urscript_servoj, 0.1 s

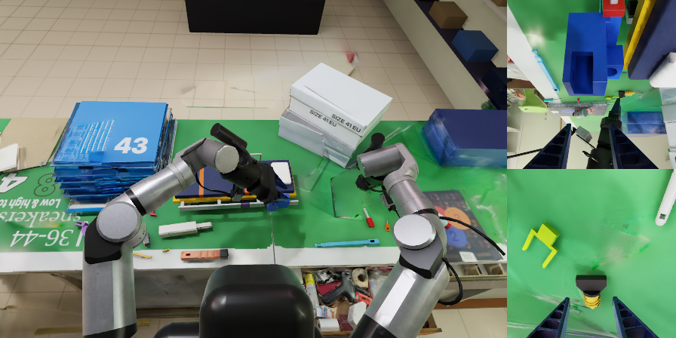R joints 74 -152 -69 -53 -102 62 84, 554 -482 52, 23 -33 -92, -20 90 -38, 41. L joints -111 38 -81 -62 139 57 -44, 456 -145 166, 2 -68 -73, 100 4 -1, 36. Camera -5 -1 922, 59 -6 -81, -4 -100 4
servoj([1.2914, -2.6603, -1.2078, -0.9168, -1.7870, 1.0840, 1.4728]) # right
rq_move(153) # right
servoj([-1.9458, 0.6696, -1.4217, -1.0856, 2.4204, 0.9901, -0.7723]) # left
rq_move(165) # left

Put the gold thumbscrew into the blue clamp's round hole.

servoj([1.3139, -2.6715, -1.2113, -0.8898, -1.7974, 1.0685, 1.4541]) # right
rq_move(151) # right
rq_move(168) # left
